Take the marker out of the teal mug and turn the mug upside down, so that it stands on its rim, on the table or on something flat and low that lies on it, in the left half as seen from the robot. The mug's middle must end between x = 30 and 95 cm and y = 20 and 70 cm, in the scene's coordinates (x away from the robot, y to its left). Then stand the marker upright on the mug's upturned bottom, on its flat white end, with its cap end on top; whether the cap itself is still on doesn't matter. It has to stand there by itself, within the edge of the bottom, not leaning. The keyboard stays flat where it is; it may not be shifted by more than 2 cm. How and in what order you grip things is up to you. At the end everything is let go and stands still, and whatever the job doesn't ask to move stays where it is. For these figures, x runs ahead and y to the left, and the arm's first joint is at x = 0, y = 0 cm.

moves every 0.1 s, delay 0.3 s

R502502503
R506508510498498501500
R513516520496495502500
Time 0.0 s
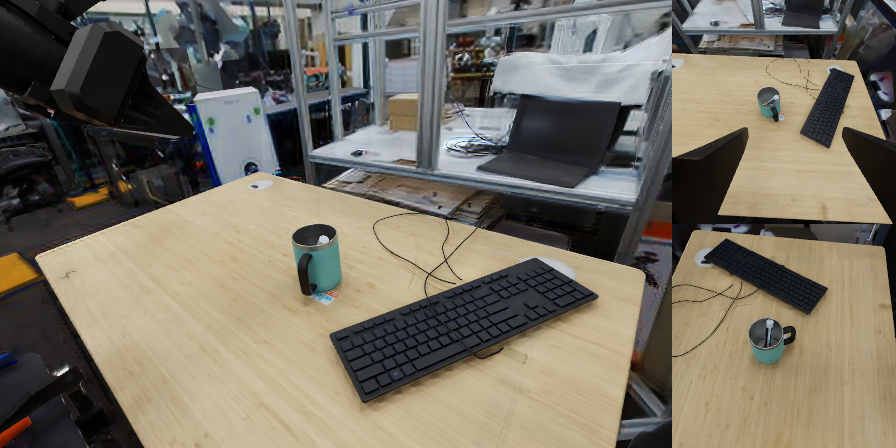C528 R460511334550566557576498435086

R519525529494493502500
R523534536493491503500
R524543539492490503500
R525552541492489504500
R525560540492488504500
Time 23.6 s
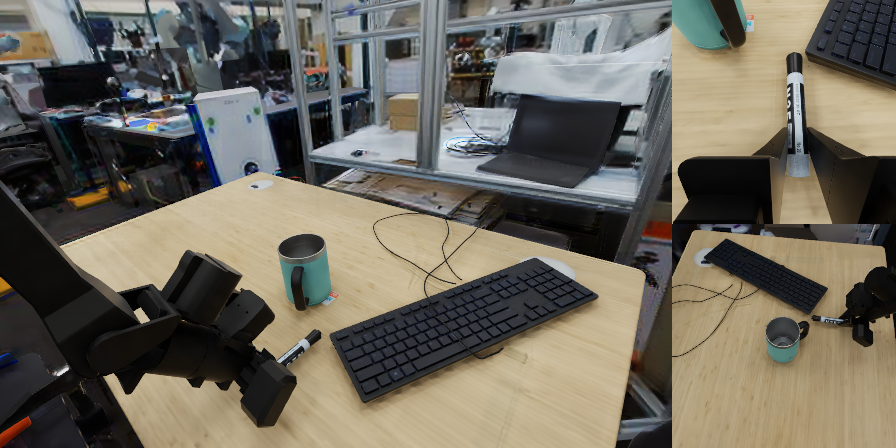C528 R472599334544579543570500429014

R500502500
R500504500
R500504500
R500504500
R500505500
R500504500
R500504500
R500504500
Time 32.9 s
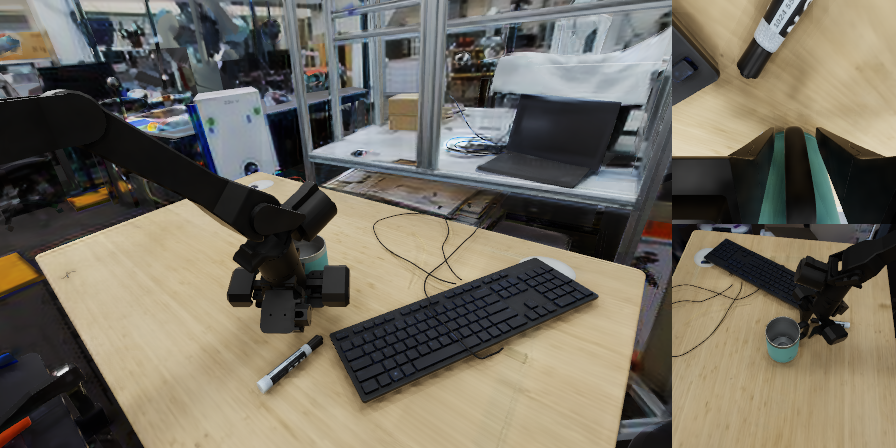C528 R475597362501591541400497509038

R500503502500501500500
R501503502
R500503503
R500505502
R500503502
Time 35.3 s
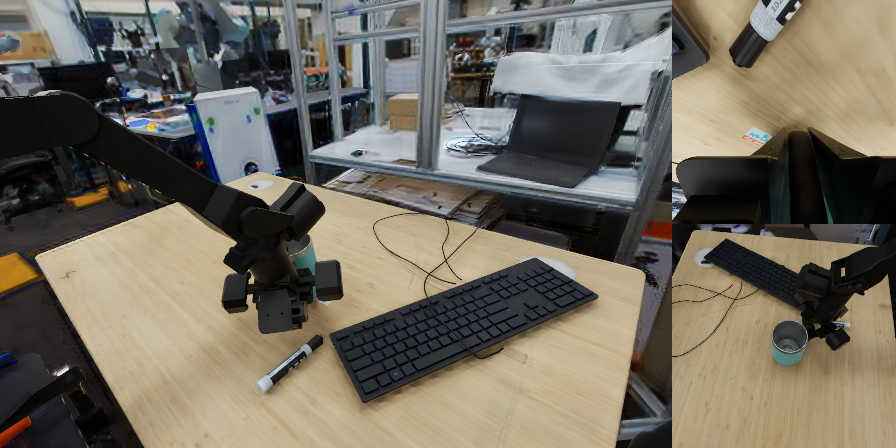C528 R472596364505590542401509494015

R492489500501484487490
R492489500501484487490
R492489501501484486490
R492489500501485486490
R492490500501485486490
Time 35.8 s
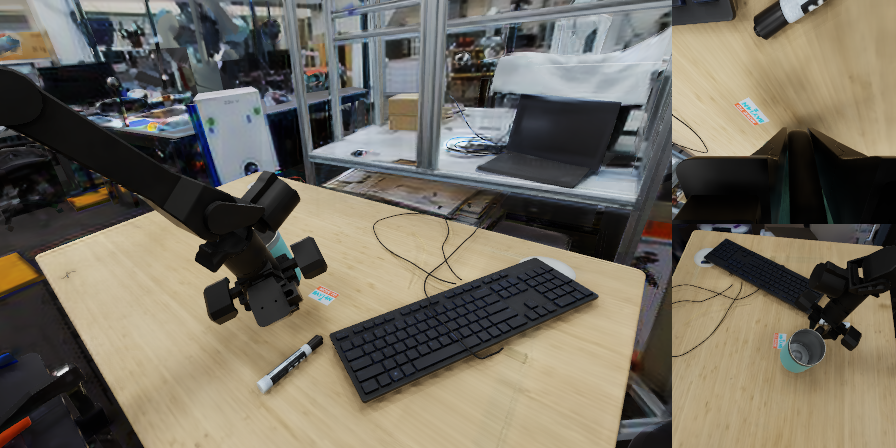C528 R468592363510588546409527469015

R491490501501485486490
R492491501501485486490
R492491500501485486490
R492492500500485486490
R492491500500485485490
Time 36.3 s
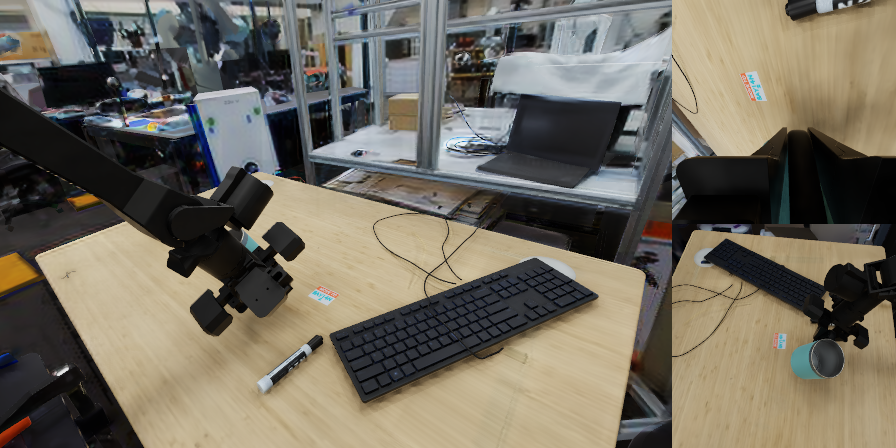C528 R464588362517584552431548445015

R491491500500486485490
R492491500500486485490
R492491500500486485490
R492490500500486485490
R491490500500486485490
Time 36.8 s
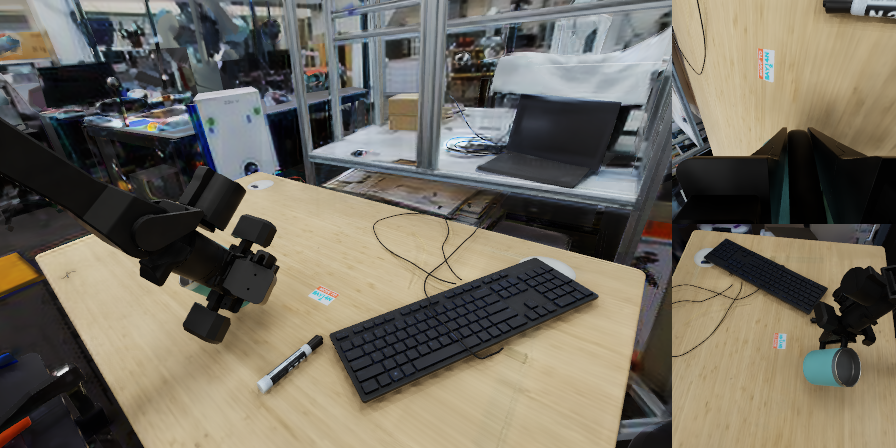C528 R460585361521580556458559431015

R491491500500486485490
R492491500500487484490
R491490501500487484490
R491491500499487484490
R492491499499488484490
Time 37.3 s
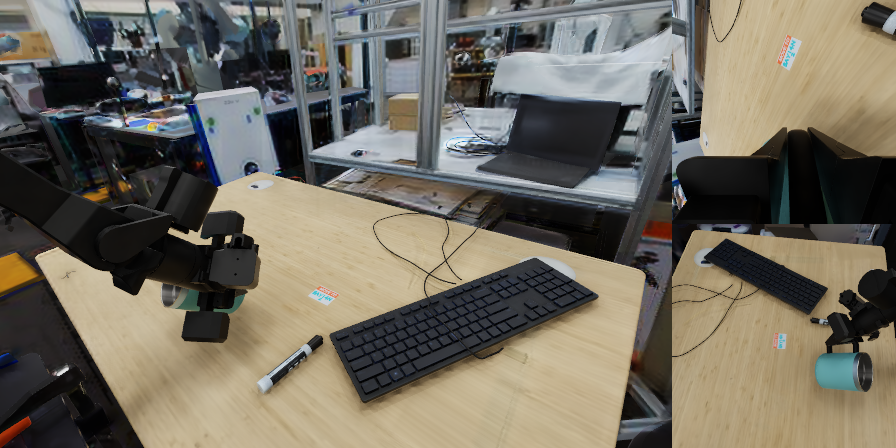C528 R456581361525574563496566425015

R491492499499488484490
R491492500500488484490
R491492500500488484490
R491493500499488483490
R491493500499489483490
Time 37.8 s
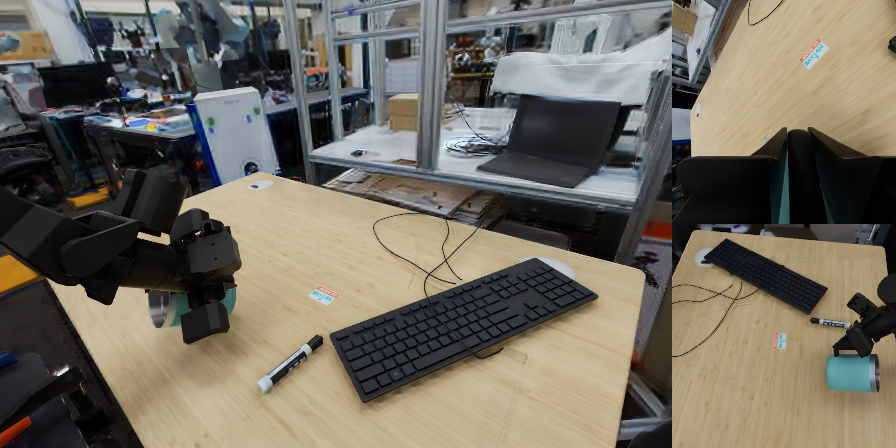C528 R452578360529568567527562426015

R491494500499489483490
R491495500500489483490
R491496500500489482490
R491497499499489482490
R492496499499490483490
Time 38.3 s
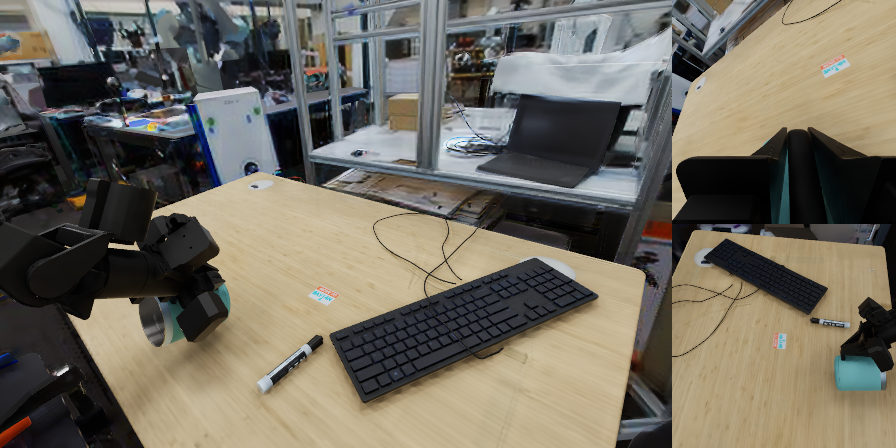C528 R447576360531561573557549434015

R495498500499494490490
R496498500500495491490
R495498501500494489490
R494498500500494488490
R495498500500495489490
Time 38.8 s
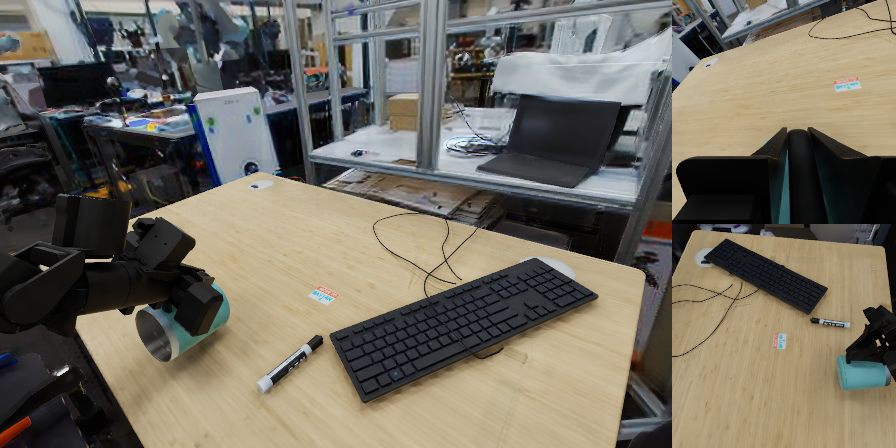C528 R444574360532554578578532446015

R495499500500495490490
R495499501500495491490
R496499500500496492490
R498499500500498495490
R499499500501498495490
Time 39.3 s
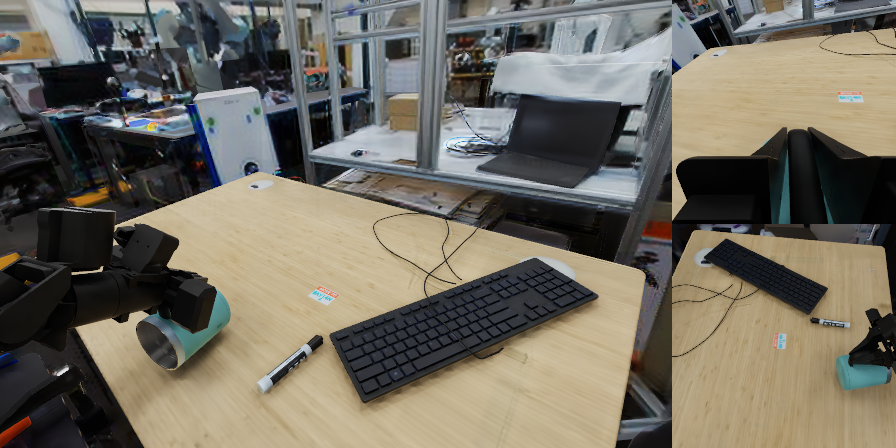C528 R441574360533549581588516454015

R498501500501497495490
R498500501501497494490
R498501501500498494490
R498501501500498494490
R499500500500498496490
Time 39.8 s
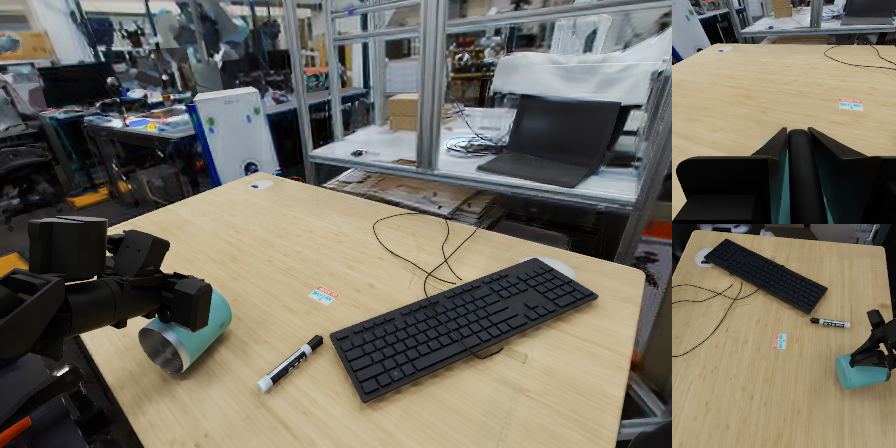C528 R439575360533545583591508459015

R499500500
R499502501501499498490
R499503500
R499503500
hold
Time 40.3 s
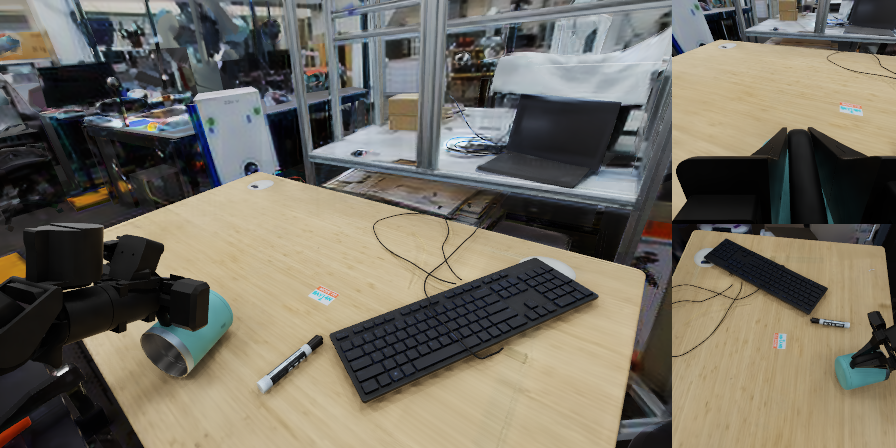C528 R438576360533543584593502462015

hold
hold
hold
hold
R500500500500500499514
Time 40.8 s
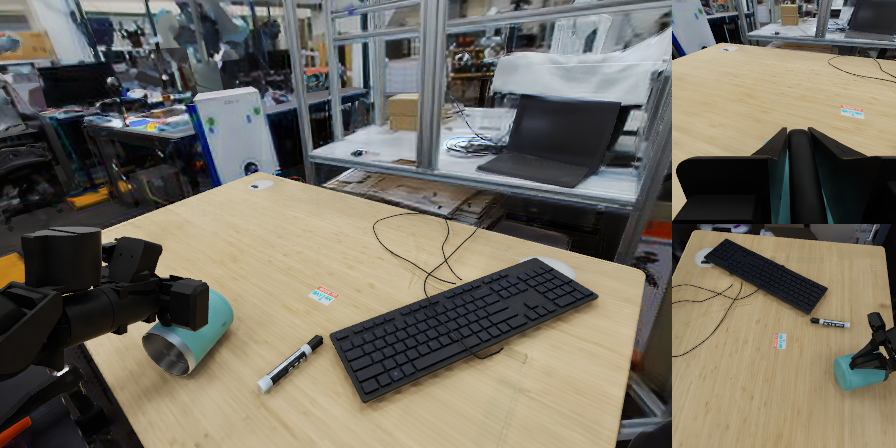C528 R438576360533541585593501463015

R500500500500500499511
R500501500499500500510
hold
R500498501
R501498501
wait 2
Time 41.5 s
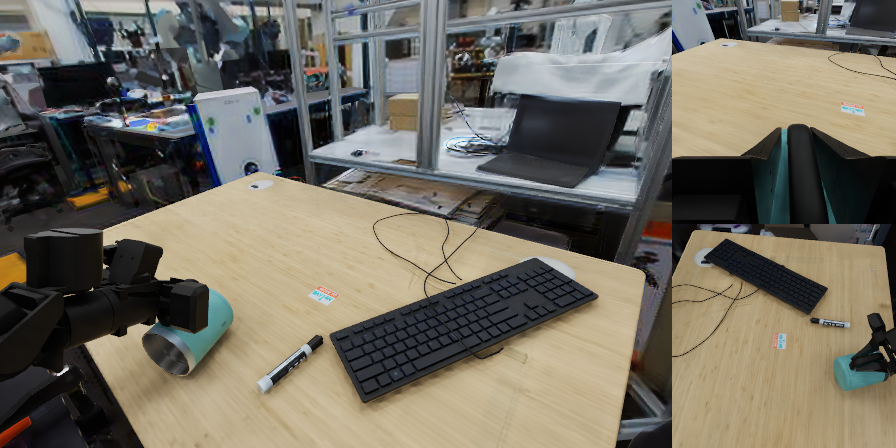C528 R438577360533543584593500463025

R500500500497500501500
R499501500494500502500
R500501500488500505500
R500501500484500507500
R501500500482500507500
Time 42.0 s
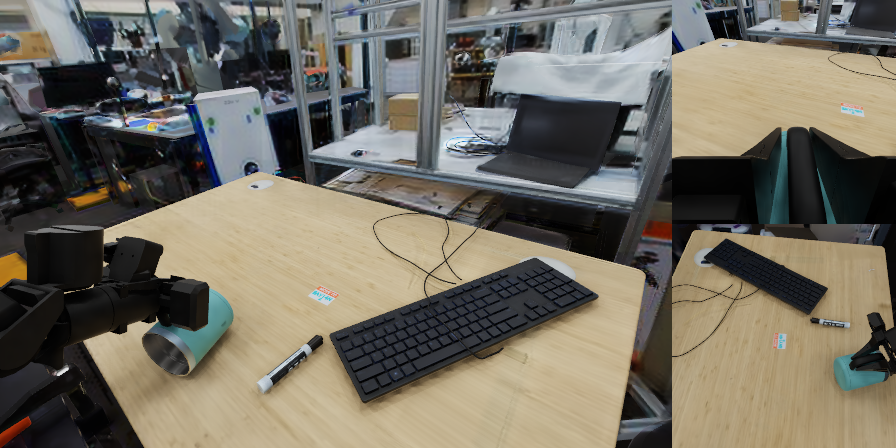C528 R438577360533545583593500463025

R500500500482500507500
R500501500481500507500
R500500500481500508500
R500500499481500508500
R500500500481500508500
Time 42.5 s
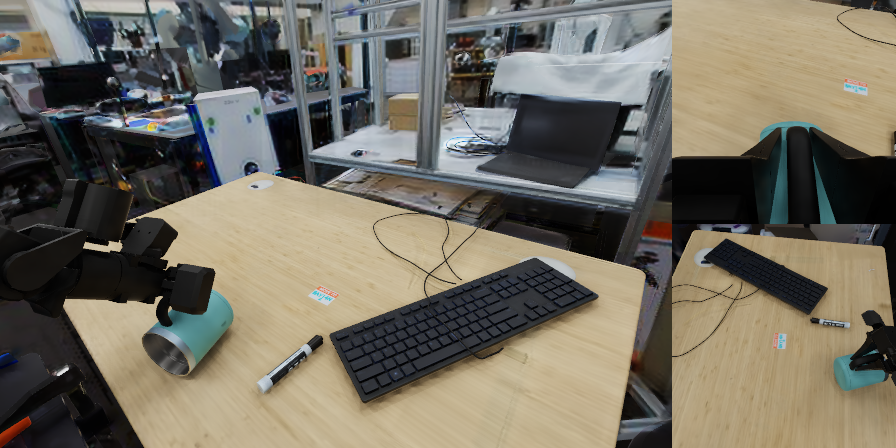C528 R438578360527570566593499463025

R499501500481499508500
R499502499481500508500
R500501499481500508500
R500501499481500507500
R500501499481500507500
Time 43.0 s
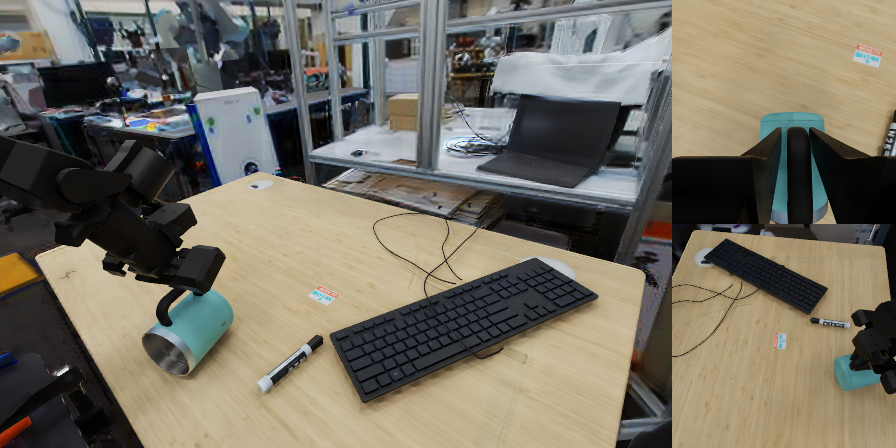C528 R438578360515592536593499463025

R499502498481500508500
R500501498481500508500
R499501498481500508500
R499502499482500507500
R499502499482500507500
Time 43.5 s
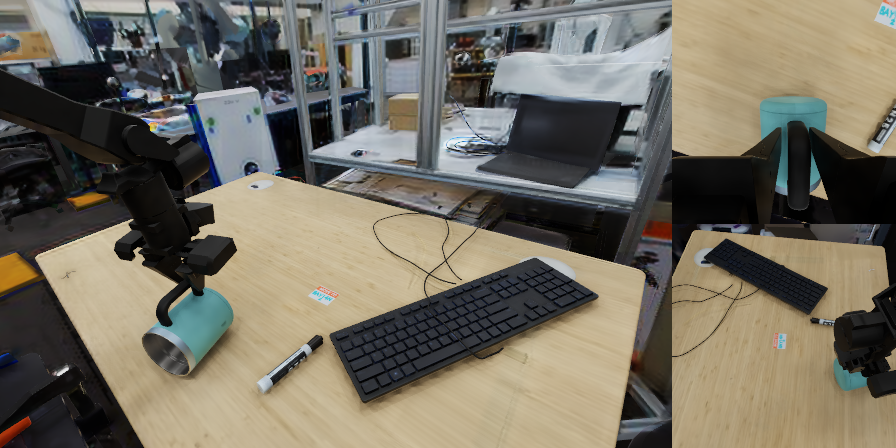C528 R438579359502600503593499464025

R499501498486500506500
R499500499490500504500
R500500500495500502500
hold
hold
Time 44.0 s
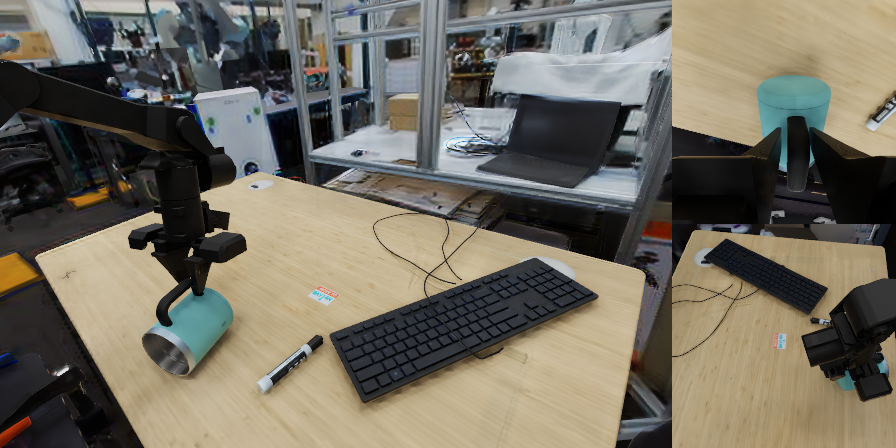C528 R437580359493597478593499464025

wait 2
R500502500
R500504500
R500504499
R500503499
R499504500
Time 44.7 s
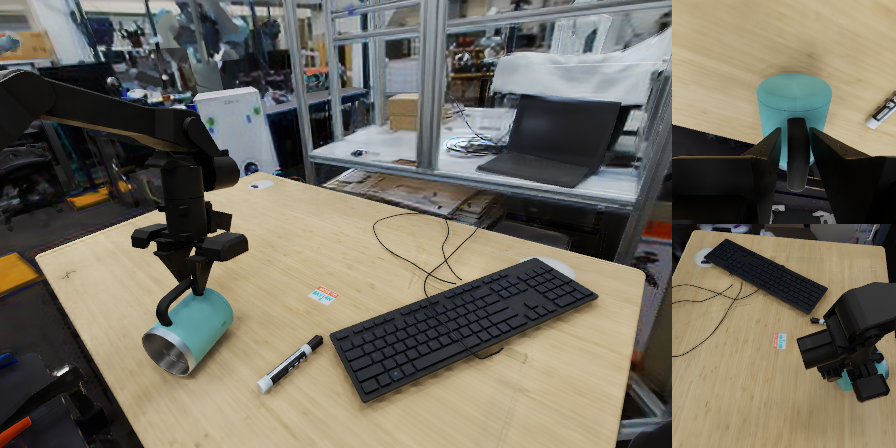C528 R437580359492597475593499464025

R499503500
R500501500501500500475
R500500499500500500475
R500500500500500500485
R500500500500500500485
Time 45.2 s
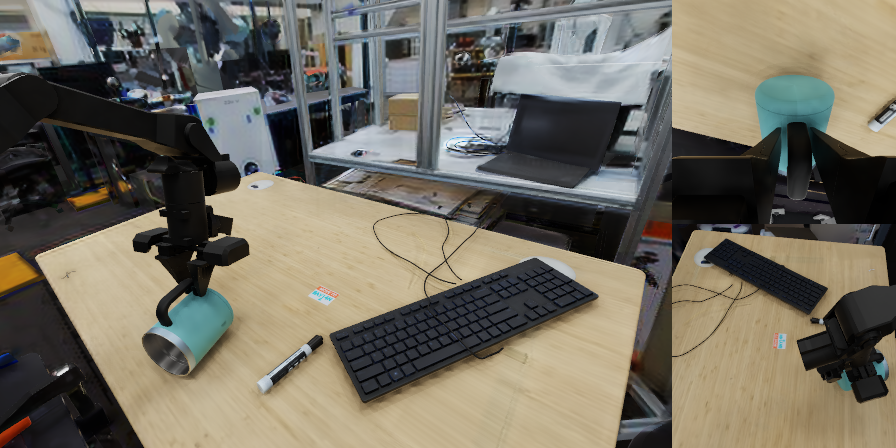C528 R437582359491597475593499464021

R500500500500500500485
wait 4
R500495502502500499490
R500489505505500498490
R500481510510499496490
R500476514514498494490
R500476515517498493490
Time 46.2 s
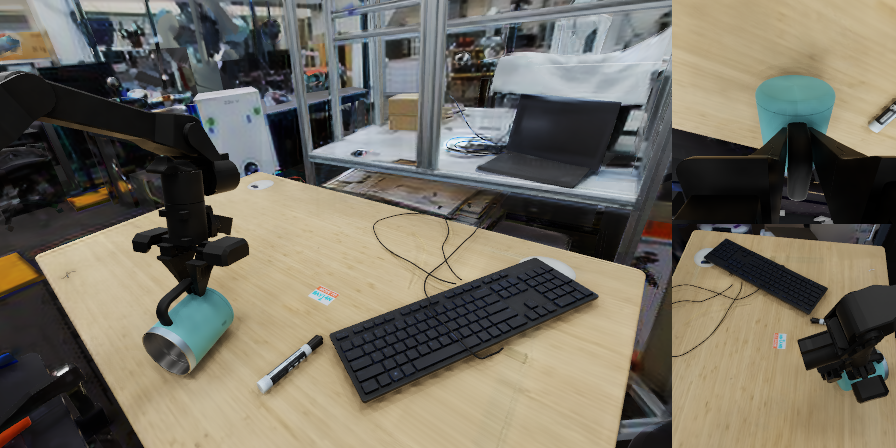C528 R437581360492597478593499464015

R500478517519498493490
R500482517519499493490
R500485517518499494490
R500490516517498494490
R500491516517498494490
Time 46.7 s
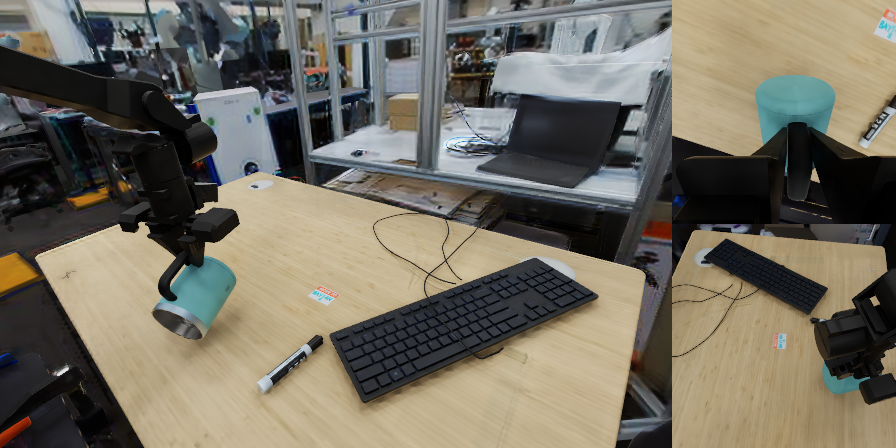C528 R437571366502600504594499466015

R500494511512499496490
R500496511512499496490
R500496514515499494490
R500498511511499496490
R499498511512499496490
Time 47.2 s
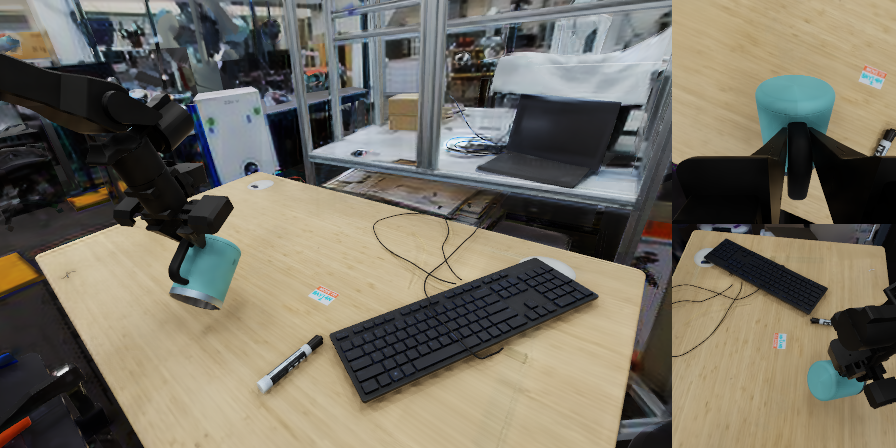C528 R437567373511595530595499468015

R500499514516499495490
R501500510512500496490
R499499510512499496490
R500499514515499495490
R500501510512499496490
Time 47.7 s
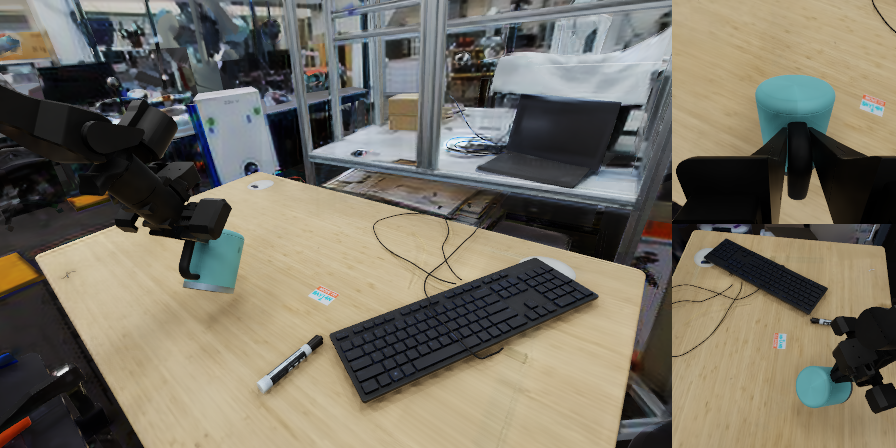C528 R437567380517584552595500470015

R500502510511499497490
R500504512513499496490
R501503511512500496490
R499505510512500496490
R499507510512499497490
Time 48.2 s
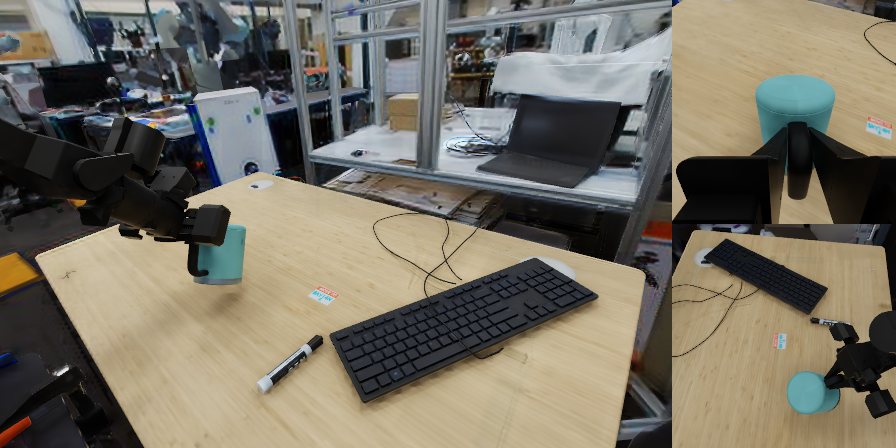C528 R437569385521570568596500471015

R500507510512499496490
R500503507508499498490
R500504505507500498490
R500504506507500498490
R500506506508500498490
